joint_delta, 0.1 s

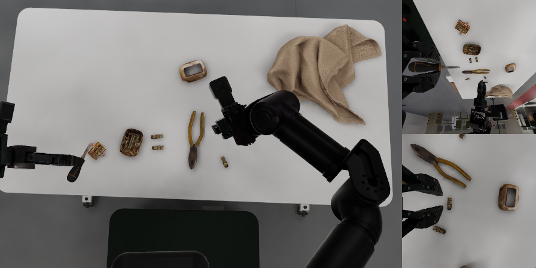R joints -68 -41 80 -90 -113 58 -46, 463 -132 40, 23 11 -97, 45 -89 0, 24. L joints -89 85 -99 -98 119 67 -20, 322 256 188, 2 -79 -61, -8 -61 79, 18. Camera 180 -61 1291, 20 0 -98, 2 -100 0

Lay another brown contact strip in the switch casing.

R530471467503451451435501 L489508507475522500563482
